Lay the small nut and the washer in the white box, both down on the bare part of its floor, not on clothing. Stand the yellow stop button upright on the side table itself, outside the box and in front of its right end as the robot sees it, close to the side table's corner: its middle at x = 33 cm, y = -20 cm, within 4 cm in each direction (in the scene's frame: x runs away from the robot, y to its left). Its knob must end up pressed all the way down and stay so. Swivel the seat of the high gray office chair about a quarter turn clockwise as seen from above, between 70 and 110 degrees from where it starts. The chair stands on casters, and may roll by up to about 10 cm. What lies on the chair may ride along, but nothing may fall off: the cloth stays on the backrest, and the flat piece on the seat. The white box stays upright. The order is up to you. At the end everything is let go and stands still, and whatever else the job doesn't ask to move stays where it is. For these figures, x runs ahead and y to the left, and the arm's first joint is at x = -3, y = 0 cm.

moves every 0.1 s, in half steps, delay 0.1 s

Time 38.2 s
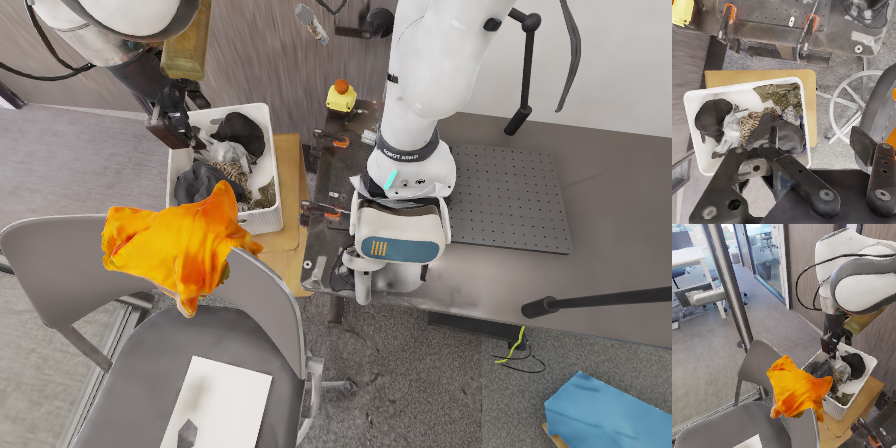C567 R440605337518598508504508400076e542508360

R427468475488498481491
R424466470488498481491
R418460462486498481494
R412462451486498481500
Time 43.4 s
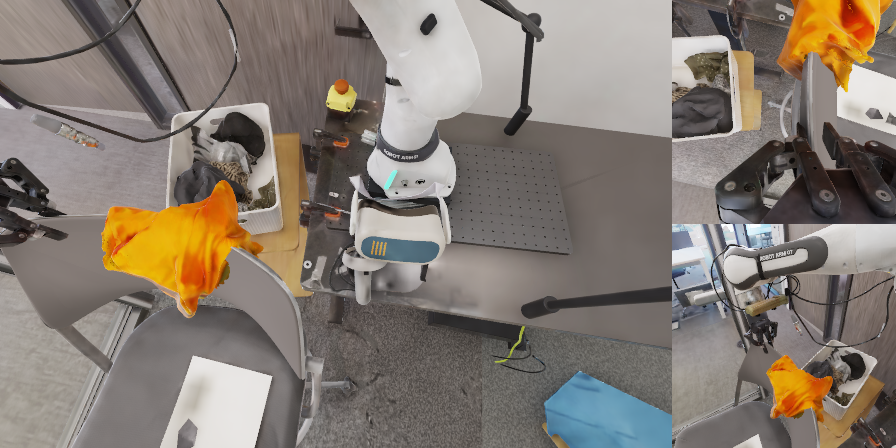C567 R396610294542590494507491401024e474537350

R501506508500502502475
R501506508
R501506508
R501506508
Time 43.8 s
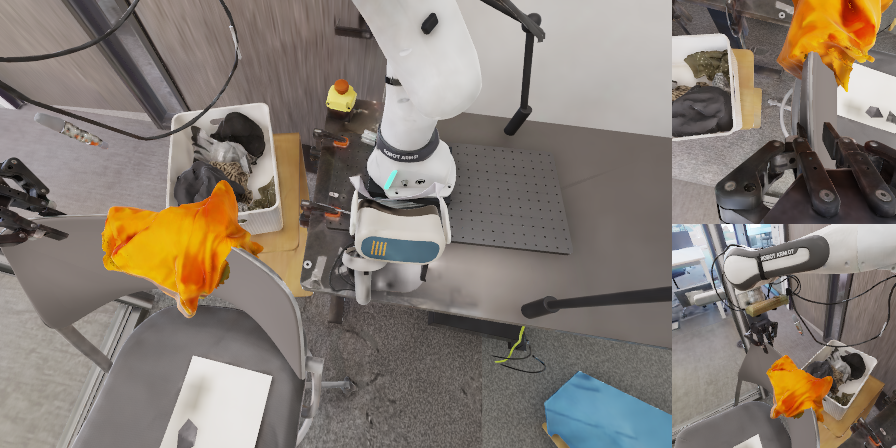C567 R396610294541591494507491401024e475536350

R499506506
R509506509500506500490
R521506512500510500490
R550506517500520498490
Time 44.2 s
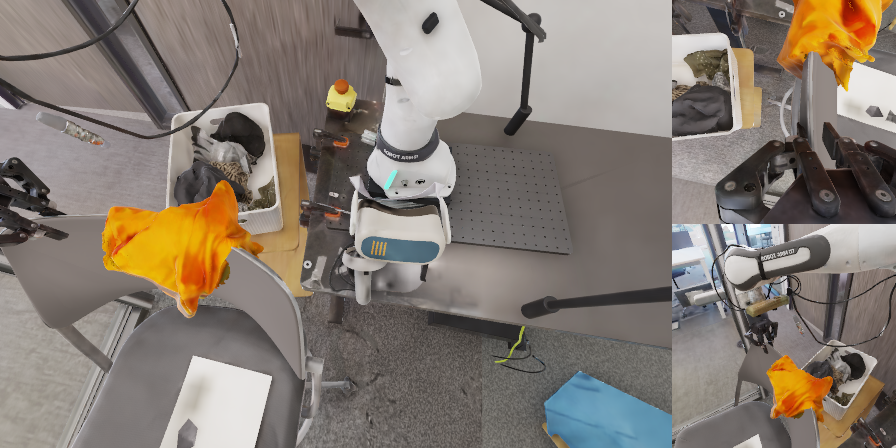C567 R397610294540591494506490401024e477534351

R577506522500532498490
R571506521502528496490
R586506519502532496490
R596506516502536496490
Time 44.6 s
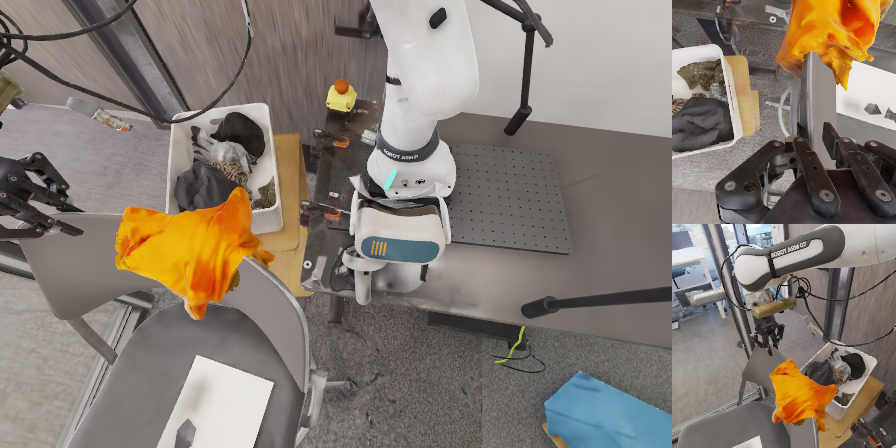C567 R404610296539591489495490401024e485526354

R602506516502538496490
R611506509502540496490
R617506504502542498490
R613506500502540498490
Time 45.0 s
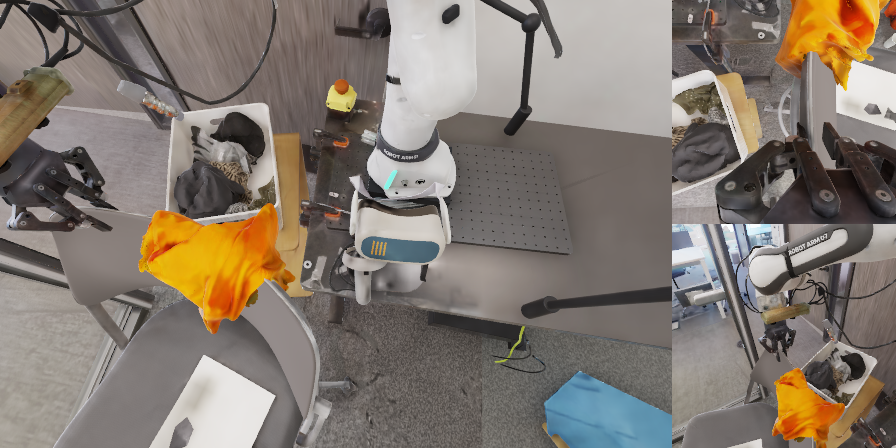C567 R416610297537591482478490403024e498517357

R616506494502542496490
R615506488502542496490
R609504485502540496490
R610504477502542496490
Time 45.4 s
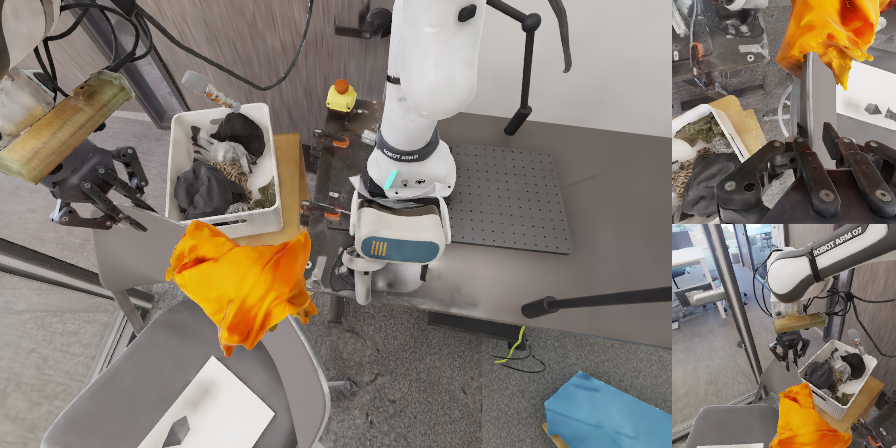C567 R430610296533591475460490409024e513511358

R612504470502542498490
R605504469502540498490
R605504461500542496490
R604504455500542496490
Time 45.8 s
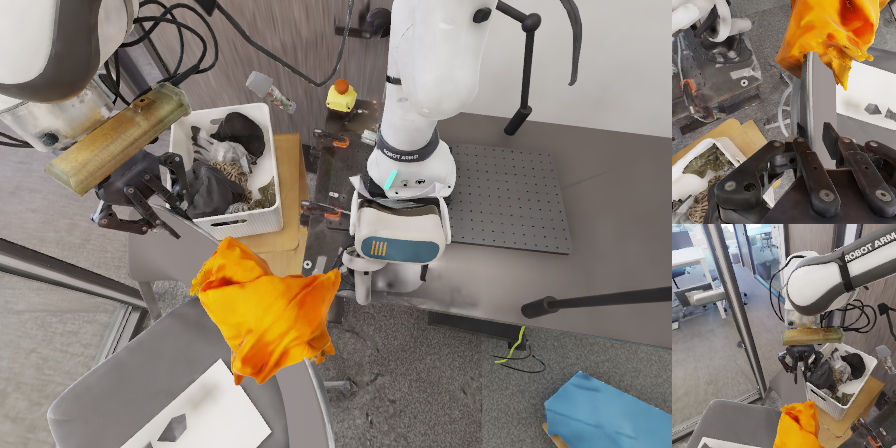C567 R443610293528591470444490418024e529508358

R598504454500540496490
R595504448502540496490
R595504442502540496490
R588504441502538496490
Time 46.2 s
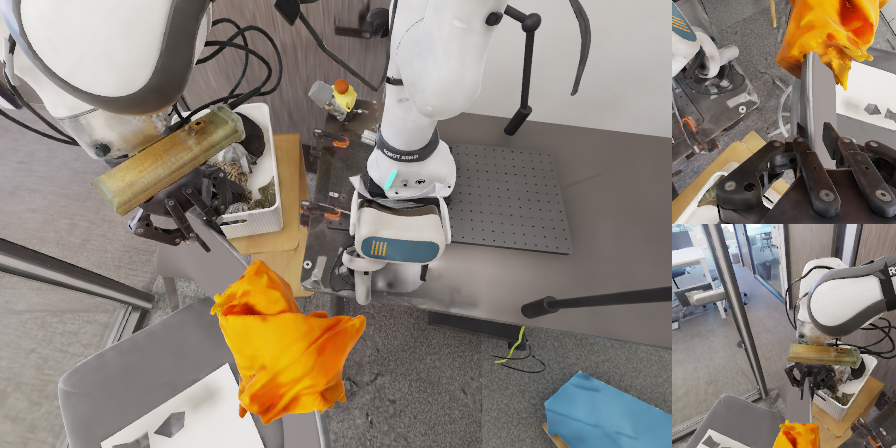C567 R456610287521591465430490430024e544508359

R588504435500540496490
R587504429500542496490
R581504427500540496490
R576504422500540496490
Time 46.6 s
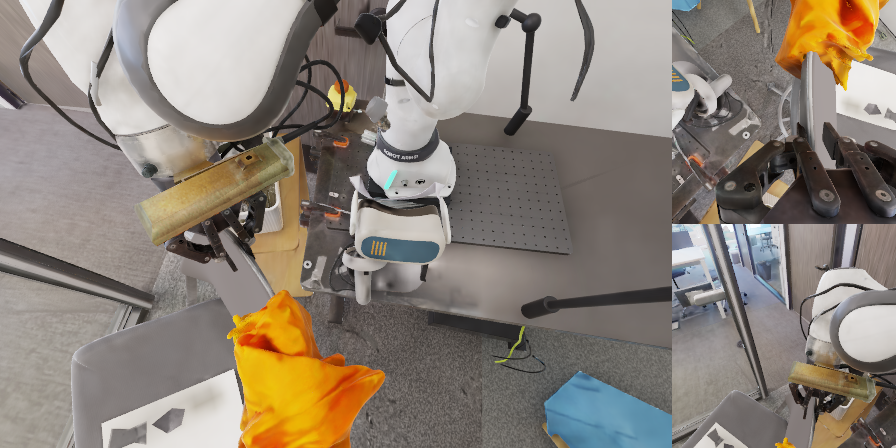C567 R467610279514591461418489444024e556510360

R574504418500540496490
R568504419500538496490
R563504413500540496490
R559504409500540496490
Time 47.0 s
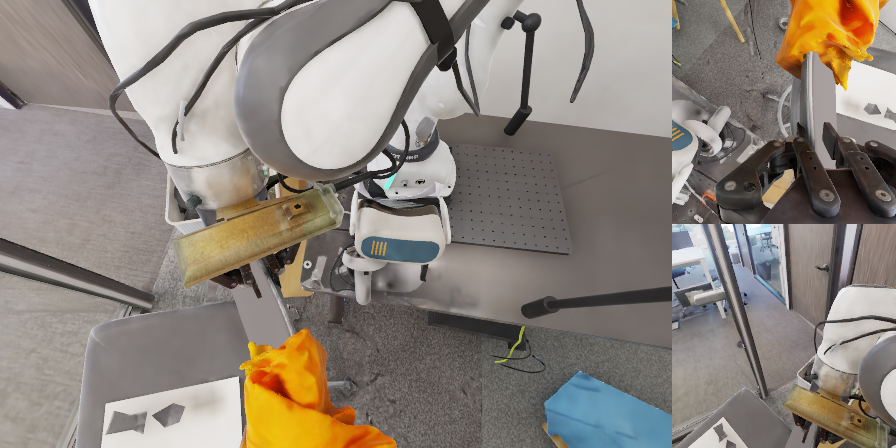C567 R476610269507591460409489460024e564512361

R553504412500538496490
R539504430500528496490
R532504436497524494490
R526504443497520494490
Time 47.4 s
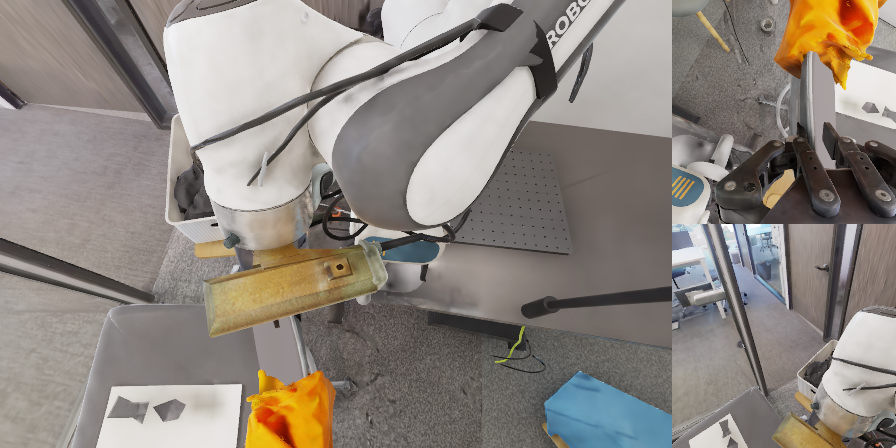C567 R482610260499591459404488475024e569514361

R524504443497520492490
R524504443497518492490
R523504447497516492490
R519504452499514490490
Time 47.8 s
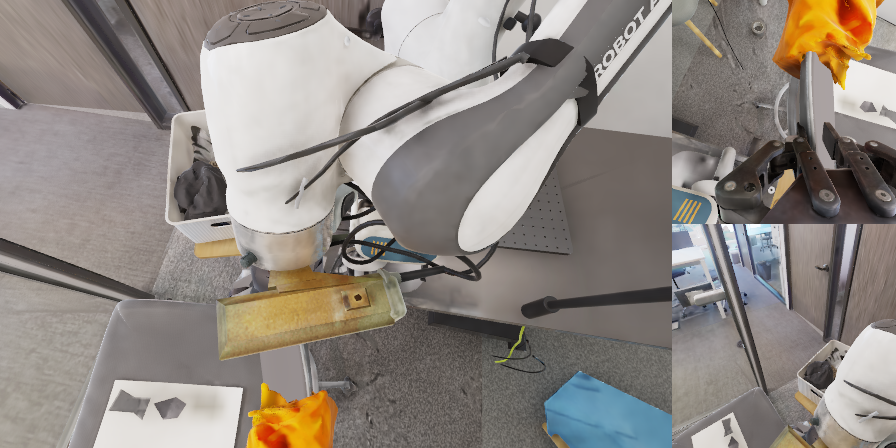C567 R485610256495591459402487482024e570515360

R517504454499512490490
R517504454499510490490
R517504454499510490490
R516504456499510490490
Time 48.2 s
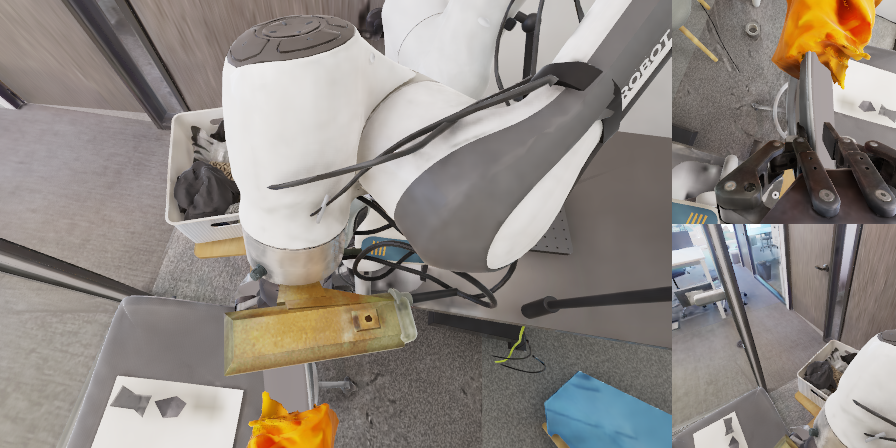C567 R486610253493591459402486487024e571515359

R514504460499508490490
R512504465499506490490
R511504469499504488490
R509504471499502488490
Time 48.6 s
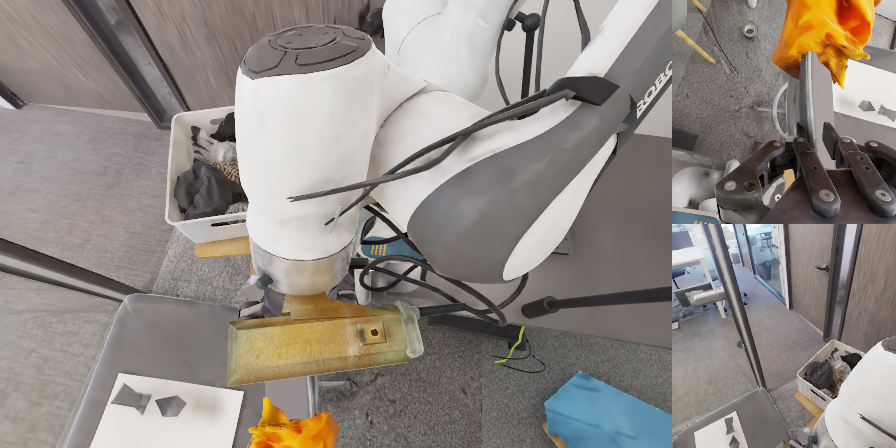C567 R486610252492591459402486489024e571515358

R509504471499502488490
R509504471499502488490
R509504471499502488490
R509502471499502488490
R505502485499502488533
R500500500499502488533
R500500500499502488533
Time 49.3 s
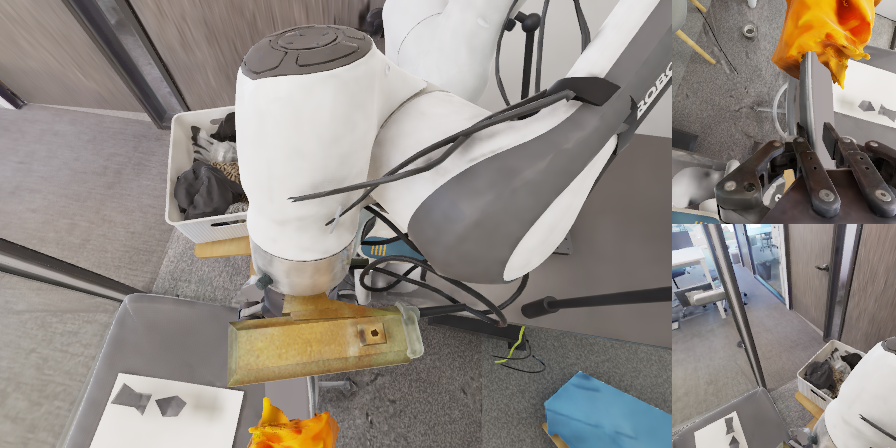C567 R485611253491591460401487491033e571515358

R507494489497498490524
R518478480495494492512
R522468478495492492500
R517452492495490494500
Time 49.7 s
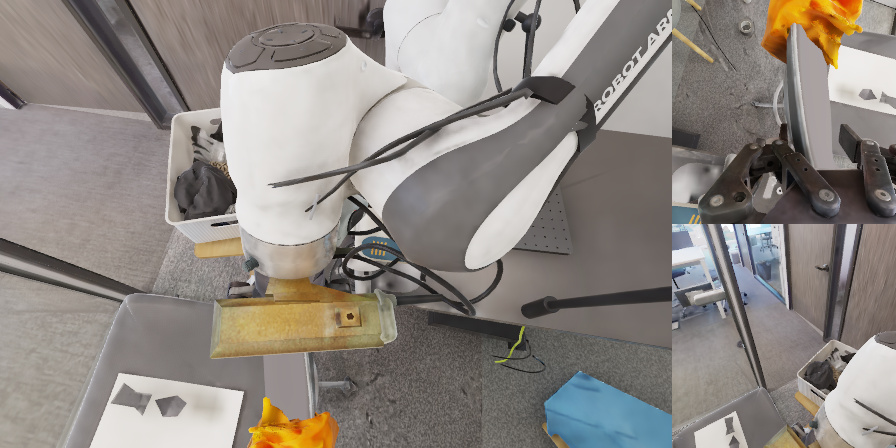C567 R483613257491592461401488494055e571515359

R515438509495490494500
R513430527498482496500
R510428537498476498500
R506440542500464502500
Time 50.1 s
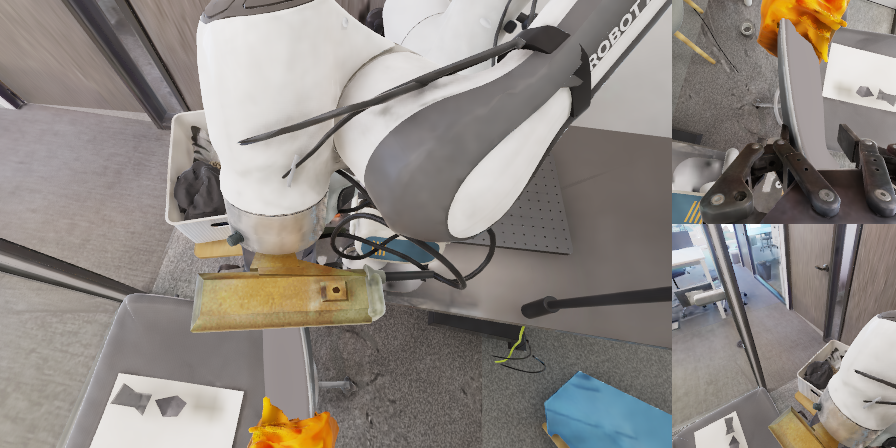C567 R480607263493591460401489493055e574516361

R506456542500454504500
R508474537503444506493
R505486534503438506493
R505490532503436506500
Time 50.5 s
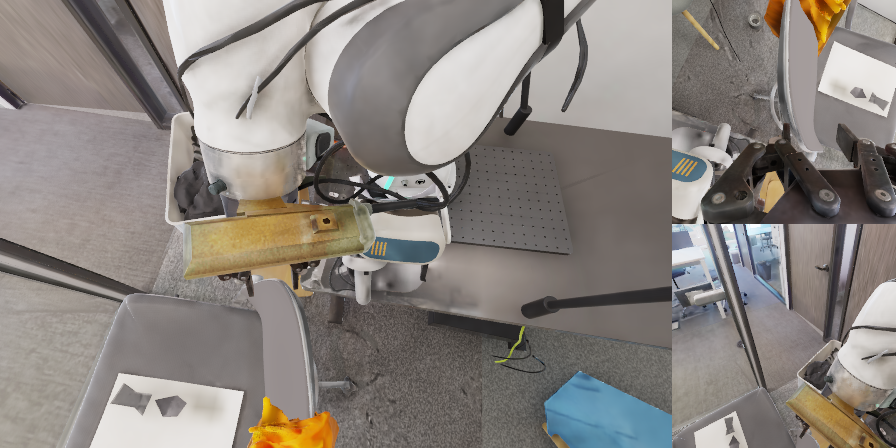C567 R477604273496592460405485474048e576517365

R503492530503434506500
R501492528503432506500
R499494526503432506500
R497494526501432506494
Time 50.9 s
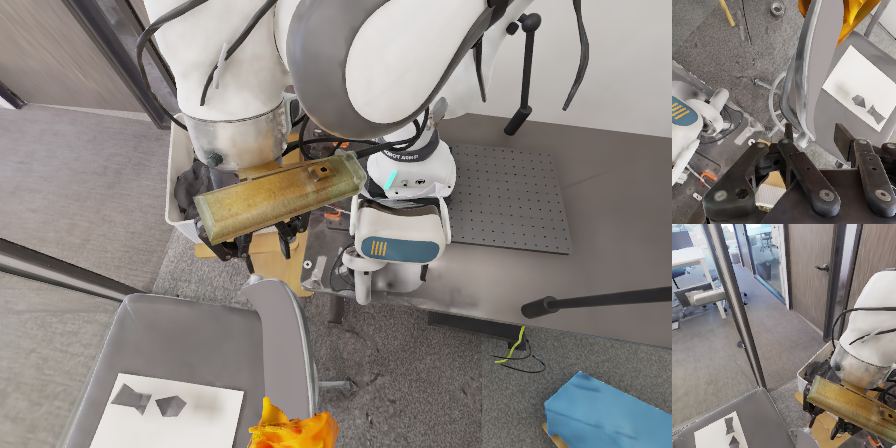C567 R474606282501593462416480449048e573516367

R495494527500432504494
R495494527502432504500
R493492527503432506500
R491492527503432506500
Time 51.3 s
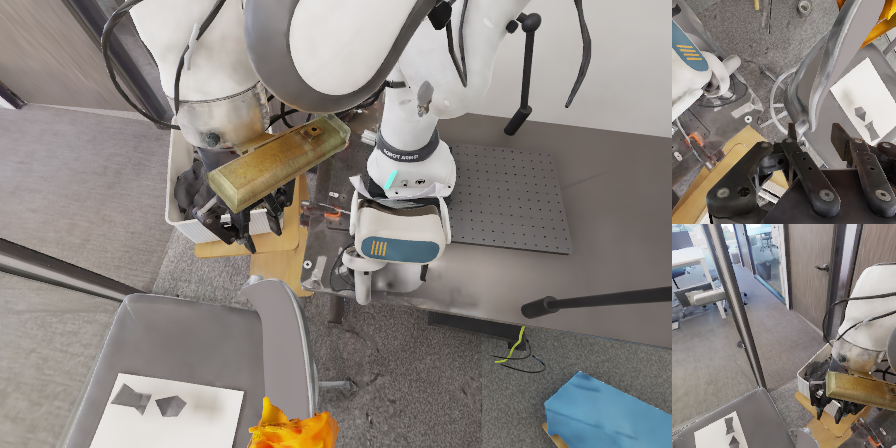C567 R471608291506594466435478427042e570514368

R489490527501432506500
R485488528500434504494
R483488528500434504494
R481486528502434504500
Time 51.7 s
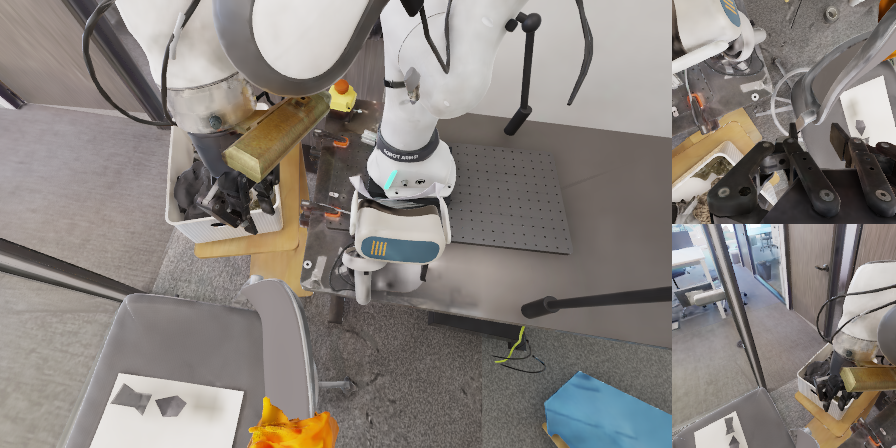C567 R469611299510595470459476412035e566513369

R479486526503434506500
R480490522503434506500
R482494518503434506500
R489506509503434506500
